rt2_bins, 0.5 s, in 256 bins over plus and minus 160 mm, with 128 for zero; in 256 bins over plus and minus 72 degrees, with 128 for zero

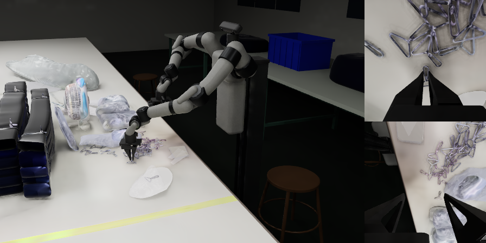R 306 -189 152, 0 -1 -100, 100 -3 0, 89. L 522 13 15, -1 -1 -100, -93 37 1, 10. Camera 857 1705 830, -31 -89 -34, -94 33 0

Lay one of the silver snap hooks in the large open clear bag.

0 128 128 128 128 128 128 3 128 127 167 128 128 128 255
